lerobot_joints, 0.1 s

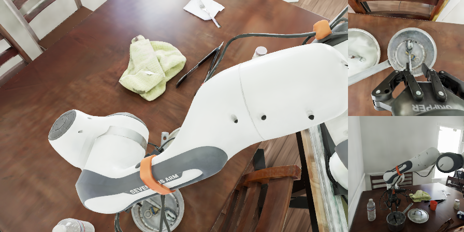R joints 8 49 -2 -75 17 105 26, 638 132 114, -36 21 -91, 45 89 3, 39. Camera 539 233 825, 4 -46 -89, -100 -8 0
{"j1.pos": 7.8, "j2.pos": 48.8, "j3.pos": -2.0, "j4.pos": -75.3, "j5.pos": 16.6, "j6.pos": 104.5, "j7.pos": 26.3, "grip.pos": 44}

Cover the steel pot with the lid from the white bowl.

{"j1.pos": 8.4, "j2.pos": 39.6, "j3.pos": -2.5, "j4.pos": -83.9, "j5.pos": 12.5, "j6.pos": 105.1, "j7.pos": 17.9, "grip.pos": 52}
